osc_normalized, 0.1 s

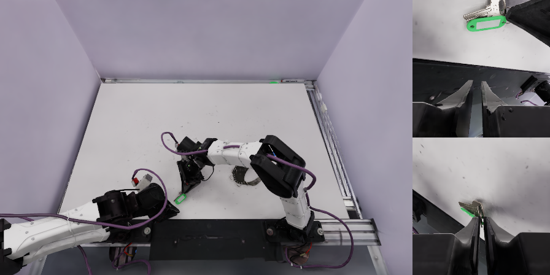R 154 92 30, -17 46 -87, 31 -81 -50, 4. L 64 122 64, 30 -44 -85, 53 -67 53, 13. Camera -110 11 854, 52 0 -86, 0 -100 0

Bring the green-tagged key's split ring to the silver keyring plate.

[0.000, 0.009, 0.003, -0.095, -0.036, 0.001, 1.00, 0.000, 0.000, 0.000, 0.000, 0.000, 0.000, 0.73]
